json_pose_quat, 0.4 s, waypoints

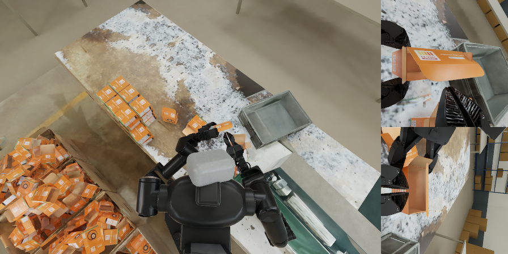R 400 -150 221, 91 27 -31, 32 -94 12, 3. L 458 -98 159, 51 -62 -60, -86 -33 -38, 46. Camera -9 51 1334, 37 2 -93, 4 -100 -1
{"right": {"position": [0.400, -0.150, 0.221], "rotation": [0.050, -0.791, -0.165, -0.587], "gripper": 0.003}, "left": {"position": [0.458, -0.098, 0.159], "rotation": [0.087, 0.686, -0.572, 0.441], "gripper": 0.046}}

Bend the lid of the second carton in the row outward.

{"right": {"position": [0.441, -0.133, 0.235], "rotation": [0.052, -0.789, -0.164, -0.590]}, "left": {"gripper": 0.044}}
